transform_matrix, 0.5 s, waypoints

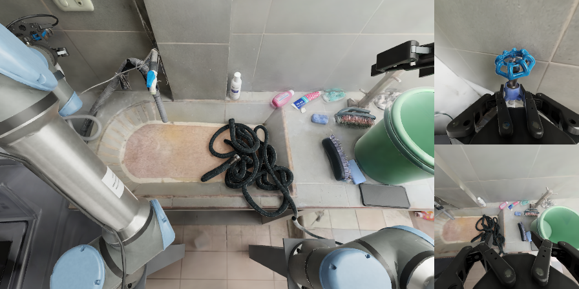R 376 -346 610, 46 0 -89, -1 -100 -1, 88. L 692 625 361, 72 46 -52, 46 -88 -13, 38. Camera 71 1 921, 42 0 -91, 1 -100 0
right matrix: 0.889 -0.008 0.458 0.376 -0.010 -1.000 0.002 -0.346 0.458 -0.007 -0.889 0.610; gripper: 0.088
left matrix: 0.519 0.461 0.719 0.692 0.146 -0.878 0.457 0.625 0.842 -0.132 -0.523 0.361; gripper: 0.038

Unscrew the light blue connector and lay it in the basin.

left matrix: 0.540 0.205 0.816 0.693 0.092 -0.978 0.185 0.621 0.837 -0.024 -0.547 0.363
